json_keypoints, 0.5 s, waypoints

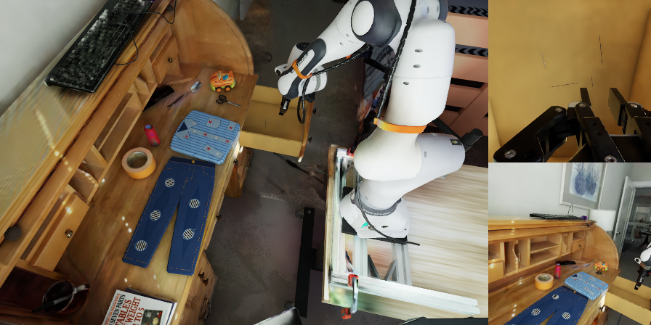R 327 -446 142, 13 0 -99, 2 100 1, 27. Camera 315 458 1109, 11 -52 -85, -98 -20 0
{"arm": {"points": [312.0, -446.0, 260.9, 326.9, -469.1, 141.8, 327.9, -422.3, 142.0]}}

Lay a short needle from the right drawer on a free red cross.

{"arm": {"points": [347.9, -513.8, 138.7, 351.5, -537.0, 18.7, 343.7, -490.6, 18.7]}}
